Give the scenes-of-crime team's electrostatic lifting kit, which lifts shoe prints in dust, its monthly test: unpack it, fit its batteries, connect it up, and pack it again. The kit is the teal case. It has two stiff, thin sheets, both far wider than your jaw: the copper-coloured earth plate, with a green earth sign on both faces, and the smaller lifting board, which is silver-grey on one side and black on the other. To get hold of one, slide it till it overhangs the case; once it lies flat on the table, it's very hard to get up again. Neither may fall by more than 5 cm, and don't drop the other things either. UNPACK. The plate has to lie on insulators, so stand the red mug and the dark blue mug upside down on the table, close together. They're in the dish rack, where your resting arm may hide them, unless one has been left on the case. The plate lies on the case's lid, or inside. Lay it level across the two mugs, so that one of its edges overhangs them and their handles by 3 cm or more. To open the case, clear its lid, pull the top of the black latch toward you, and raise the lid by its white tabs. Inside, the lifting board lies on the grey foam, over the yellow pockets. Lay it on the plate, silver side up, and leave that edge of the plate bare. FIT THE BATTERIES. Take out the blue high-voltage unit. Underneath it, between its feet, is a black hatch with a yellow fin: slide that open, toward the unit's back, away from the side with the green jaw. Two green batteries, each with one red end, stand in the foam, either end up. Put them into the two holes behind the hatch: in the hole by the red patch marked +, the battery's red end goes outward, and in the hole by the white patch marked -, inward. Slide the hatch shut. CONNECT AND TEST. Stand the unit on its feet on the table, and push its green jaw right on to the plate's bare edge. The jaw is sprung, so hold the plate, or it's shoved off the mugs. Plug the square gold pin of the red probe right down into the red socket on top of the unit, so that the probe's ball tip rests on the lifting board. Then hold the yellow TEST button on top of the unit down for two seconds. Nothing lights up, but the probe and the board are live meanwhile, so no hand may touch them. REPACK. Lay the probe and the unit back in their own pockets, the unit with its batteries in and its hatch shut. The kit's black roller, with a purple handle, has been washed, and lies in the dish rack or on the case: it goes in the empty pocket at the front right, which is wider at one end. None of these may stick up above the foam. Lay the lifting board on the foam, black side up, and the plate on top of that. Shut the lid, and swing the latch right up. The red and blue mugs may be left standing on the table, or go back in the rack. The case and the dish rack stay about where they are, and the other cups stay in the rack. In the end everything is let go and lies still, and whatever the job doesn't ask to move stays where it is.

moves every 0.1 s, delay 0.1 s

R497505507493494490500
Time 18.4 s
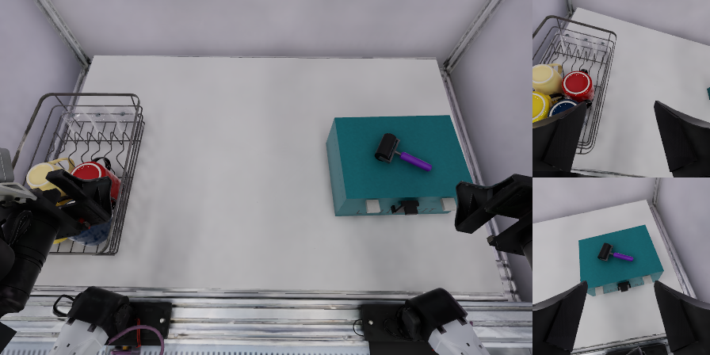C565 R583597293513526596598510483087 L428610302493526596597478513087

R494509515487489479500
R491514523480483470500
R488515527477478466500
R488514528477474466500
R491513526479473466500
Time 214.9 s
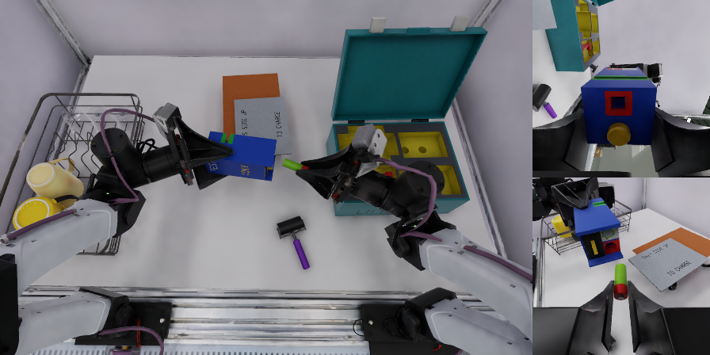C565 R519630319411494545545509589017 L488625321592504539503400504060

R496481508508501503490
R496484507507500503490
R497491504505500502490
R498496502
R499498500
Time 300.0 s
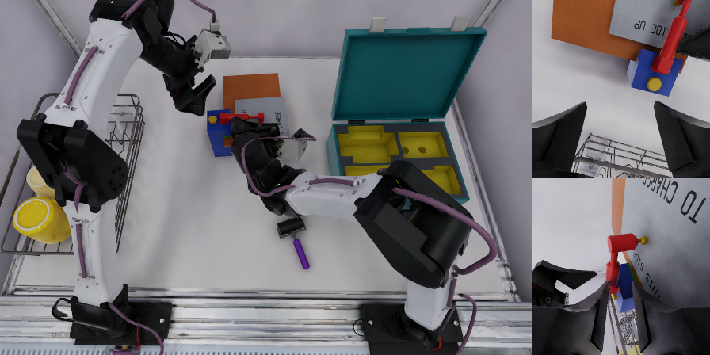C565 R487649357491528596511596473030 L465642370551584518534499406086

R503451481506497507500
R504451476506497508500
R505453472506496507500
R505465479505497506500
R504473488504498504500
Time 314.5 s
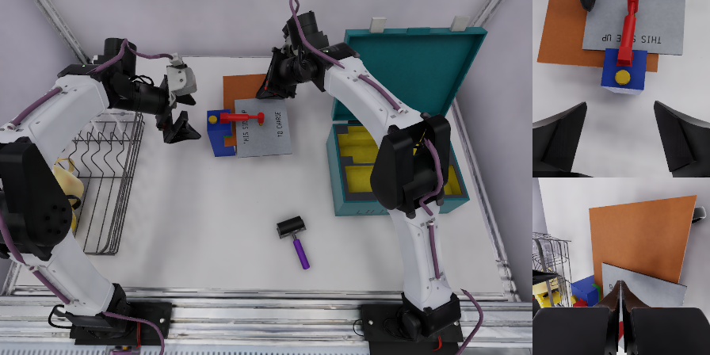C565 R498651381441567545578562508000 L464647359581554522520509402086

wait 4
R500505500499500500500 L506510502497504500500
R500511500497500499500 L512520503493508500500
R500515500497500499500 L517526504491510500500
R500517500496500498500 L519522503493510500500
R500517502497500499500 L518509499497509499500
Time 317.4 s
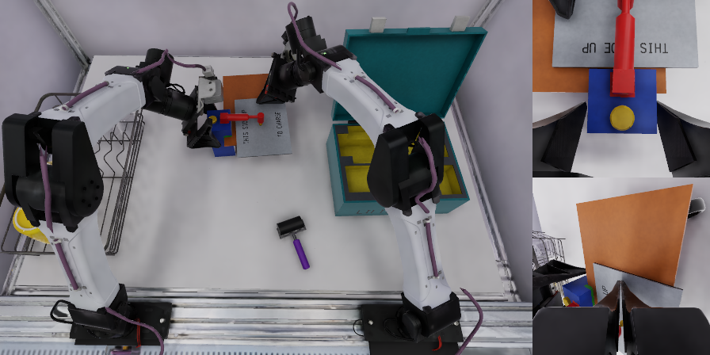C565 R498656380442570542578562506000 L476660361582557508510499400086

R503516497497501497500
R503516497497501497500
R503515497497501497500
R503515497497501497500
R503515497497501497500
R504515497497501497500
R503515497497501497500
R503515497497501497500 L500499500500500500460
R503515497497501497500 L500499500500500500460
R504515497497501497500 L500499500500500500466
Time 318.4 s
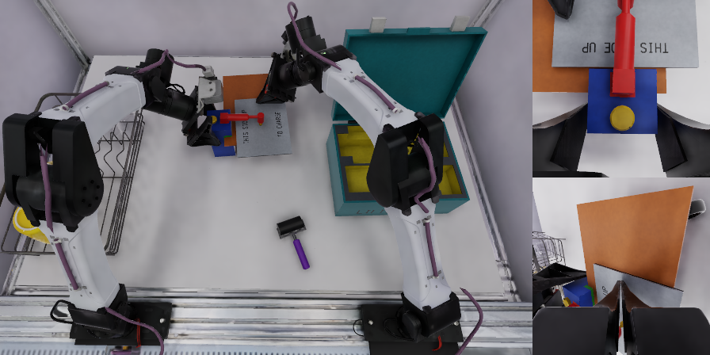C565 R498656380442570542578562506000 L476660361582557508510499400068

R504515497497501497500 L500499501501500500481
R503515497497501497500 L500499501501500500481
R503515497497501497500 L500499501501500500481
R503515497497501497500
R504515497497501497500
R503515497497501497500
R504515497497501497500
R503515497497501497500
R503515497497501497500
R503515497497501497500
R503515497497501497500
R504515497497501497500
R504515497497501497500
R504515497497501497500
R503515497497501497500
R503515497497501497500
R507518498497501496500 L500499500500500500490
R511521500496502494500
R514528498494503493500 L494502501498498502490
R517534496493503491500 L488505502498497504490
R517534496493503491500 L484506502497498506490
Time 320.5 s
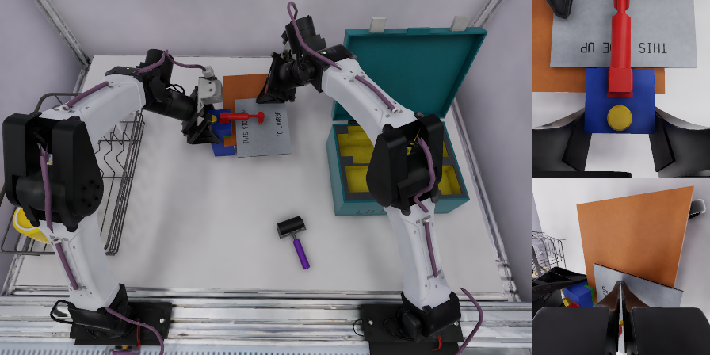C565 R498656380442570541578562506000 L476660360582556507510499400061

R517534496493503491500 L480508502497499507490
R517534496493503491500 L480508501497500507490
R517534496493503491500 L479508501497499507490
R517534496493503491500 L478508500497494506490
R517534496493503491500 L477508500497490506490
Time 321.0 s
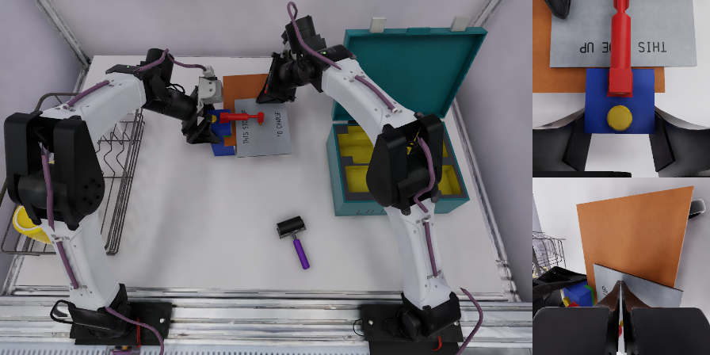C565 R498656380442570541578562506000 L475660360582557506508499400061

R515530497494503492500 L477507499497490505490
R514527498495503493500 L476506499497492506490
R512525498496502494500 L477505499497495506490
R511522499496502494500 L476504498497498505490
R509520499497502495500 L476503498497499505490
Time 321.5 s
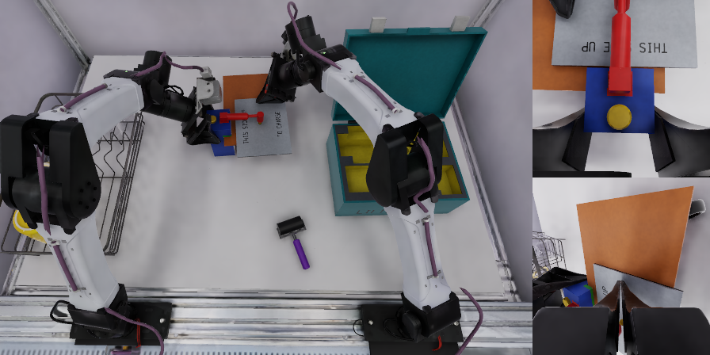C565 R498656380442570541578562506000 L475660360583555509511500401061

R509518500497502495500 L476502498497500504490
R507518499497501496500 L476500498497501503490
R506518498497501496500 L477499498498501501490
R506518498497501496500 L479499498
R507518498497501495500 L481499498
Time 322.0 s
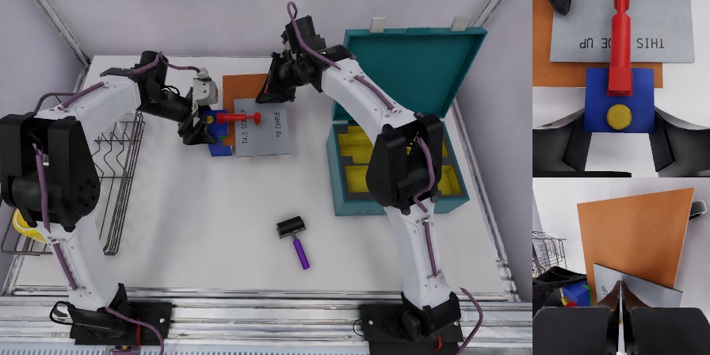C565 R498656380441569541578562506000 L473660360583555507509500400061

R507518498497501495500 L483499499497499502490
R507518498497501495500 L485499499497499502490
R507518498497501495500 L485499499497499502490
R507518498497501495500 L485499499497499502490
R507518498497501495500 L487499499497498502490
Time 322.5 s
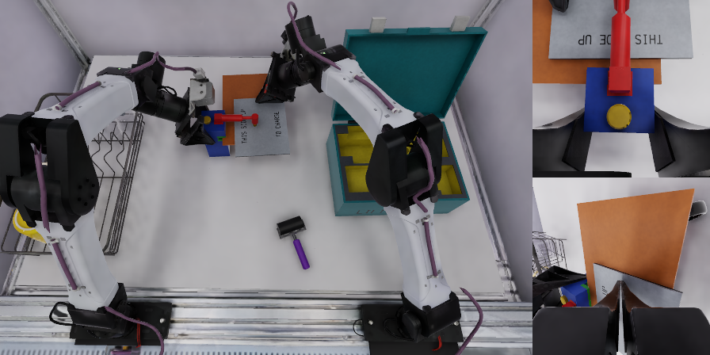C565 R497656380441569541578563506000 L471660360583555507508500400061

R507518498497501495500 L493499499498499502490
R507518498497501495500 L502499498
R507518498497501495500 L506499498
R507518498497501495500 L506499498
R507518498497501495500 L505499499
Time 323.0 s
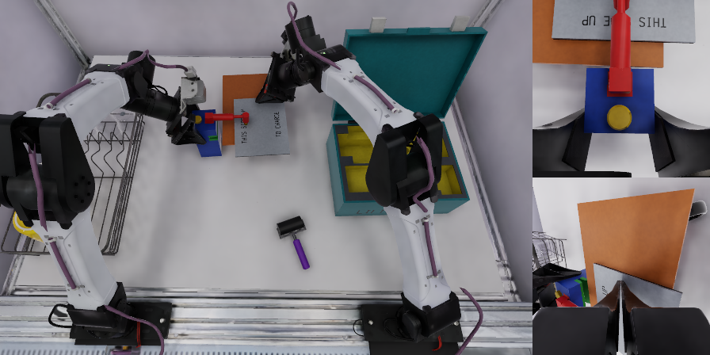C565 R497656381441569541578563506000 L466660360582557508510498401060

R507518498497501495500 L505499499
R507518498497501495500 L505499499
R507518498497501495500 L504499499
R507518498497501495500 L504499499
R507518498497501495500 L504499499
R507518498497501495500 L503499499
R507517498497501495500 L502499499
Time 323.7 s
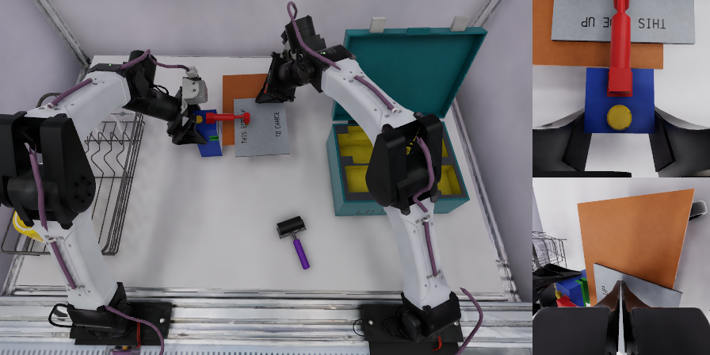C565 R497656381441569541578563506000 L467660360582557507510498401060

R507517498497501495500
R507518498497501495500
R507518498497501495500
R507518498497501495500
R506502499500501497500
R505487500503501499500
R504472500506501500500
R503458501509501502500
R501441501512504505500
R498424501514507507500
R494406495516518514500
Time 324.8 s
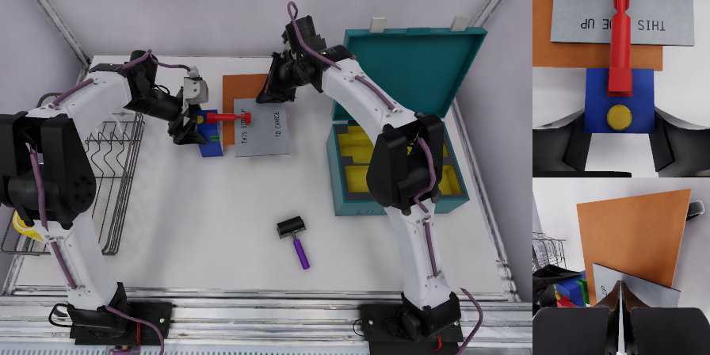C565 R498656380443570543579561505000 L468660360582557507510498401060

R488388491517527522500
R485376477518532530500 L498490500502499499490
R481364474522534537500 L495481499504499499490
R490370462522534542534 L488468499508497499490
R501380454521534545534 L481454498511495499490
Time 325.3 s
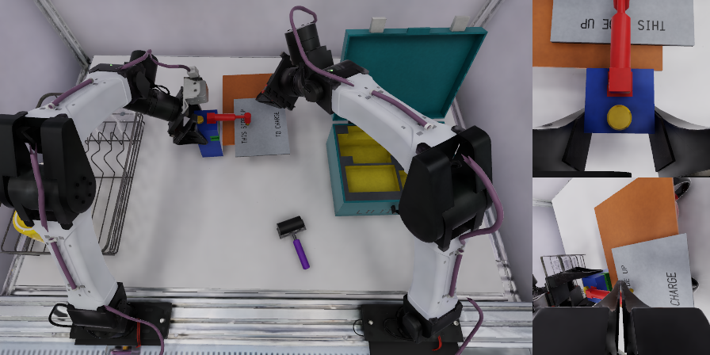C565 R499641370453563562570569484003 L467660360582557507510498401060

R512400446517529545528 L479439499515493499490
R517412442516525544500 L478427504519492500490
R519429445515519540500 L488417504521490501490
R520442447513514535500 L499414504523489503490
R518454454512509529500 L510413503522486502490
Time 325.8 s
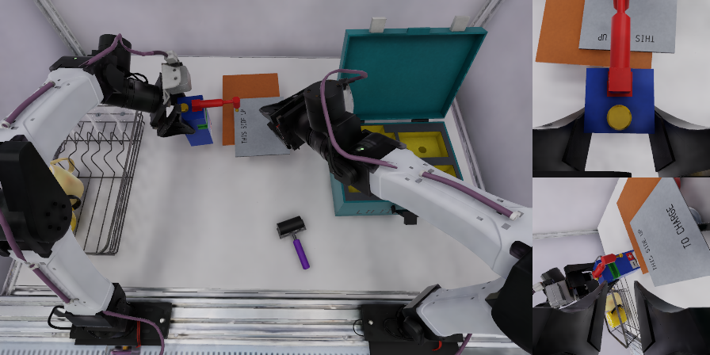C565 R505629346461544581538588471034 L462642358581555521518510402060

R516463458510506525500 L517412504522484502490
R514469463509503521500 L526414503521481498490
R511473465509501519500 L529416504519478494490
R509476468508499516500 L533427499515476489490
R507479470508498514500 L537435496512475485490
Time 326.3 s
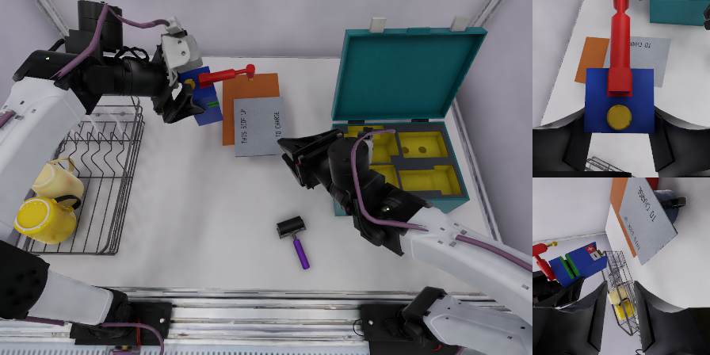C565 R513634330462539584525592469034 L473616352578549539531524408060

R502472480508498513500 L535460492507477485490
R498467489509498513500 L532477491503479486490
R494461496509498513500 L523491496502482489490
R494462497509498512500 L516498500502484491490
R494463496508498512500 L512498504504487493490
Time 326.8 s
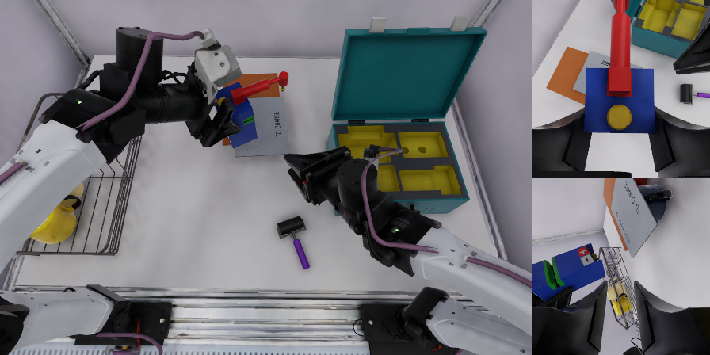C565 R516637325462539584523592468034 L489617338577547543545509411060

R494463496508498512500 L510496505506489494490
R495466497508498511500 L510493505508491495490
R496475498506498508500 L510493506509492496490
R496487498503498504500 L509493507510493497490
R497498498 L509495509510494497490
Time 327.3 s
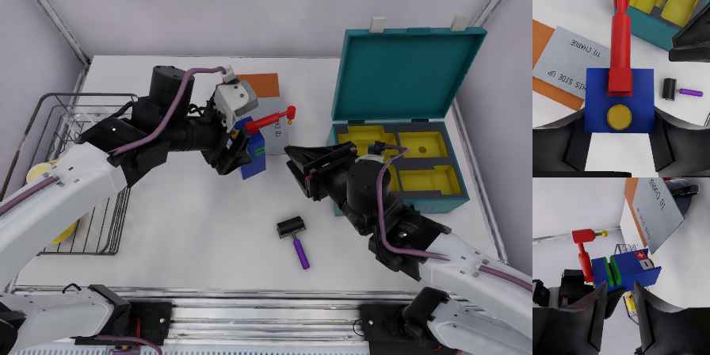C565 R515627325458528586514596476034 L494631330574555538548497412060

R498502498 L508496510510495498490
R499502499 L508497511509495498490
R499502500 L508498513509495499490
R500502500 L508501514509496499490
R501502500 L508505515508496500490
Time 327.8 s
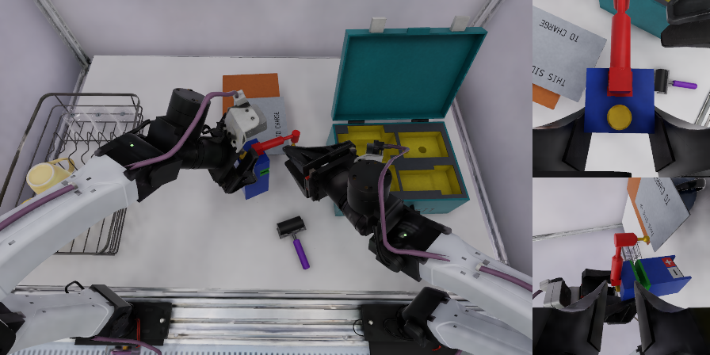C565 R514627324456527586513596476034 L495640323573560533547492412060

R501502500 L508509516507496501490
R501502501 L507503519508495500490
R501502500 L506495522510495499490
R501502500 L505486525512495498490
R501502500 L505482527513495497490
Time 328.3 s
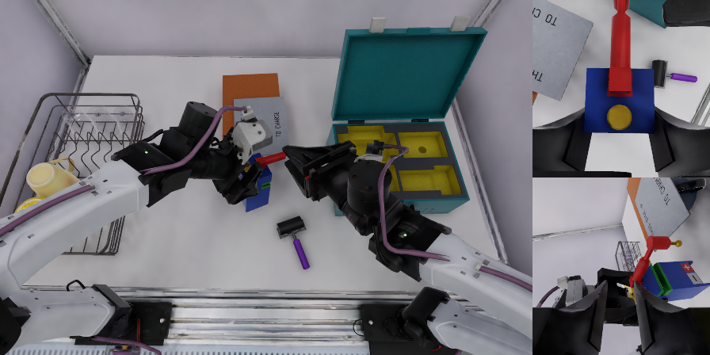C565 R514627324456527586513596476034 L496648320571565528546489412060

R501502501 L505482527513495497490
R501502500 L505482527513495497490
R501502500 L505483525512495497490
L505484522511496497490
L505485517508497497490
